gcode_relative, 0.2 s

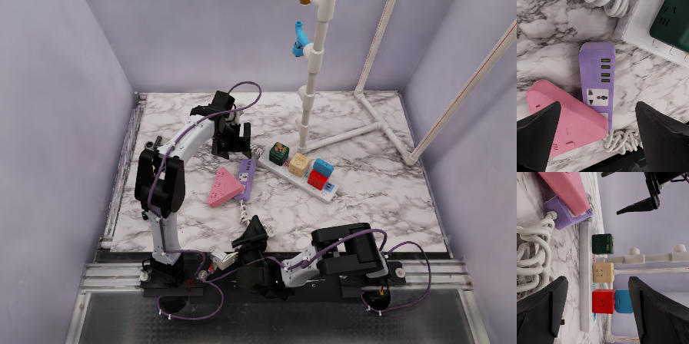R 129 62 109, 94 32 -9, 14 -13 98, 63. L 384 110 112, 23 -36 -90, -16 -93 33, 78. Camera -168 44 968, 49 0 -87, -1 -100 0

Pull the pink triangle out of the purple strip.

T1 G91 G1 X0.0 Y0.0 Z0.0 A0.0 B0.0 C0.0 S63.7
T2 G91 G1 X3.5 Y-1.9 Z-15.8 A-0.1 B0.6 C0.6 S77.6
